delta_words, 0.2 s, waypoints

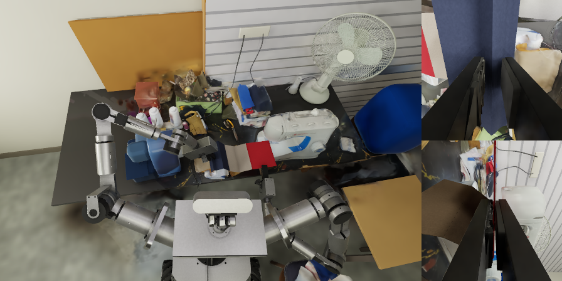R 307 1089 429, 2 0 100, 0 -100 0, 3. L 26 1023 460, 45 89 6, -88 45 -13, 15. Camera 1233, 2 88 48, 100 -2 0

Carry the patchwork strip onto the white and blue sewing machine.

R right 10 down 3 away 1 tipaway 0 close 2 L right 8 down 12 away 1 cw 1 close 15
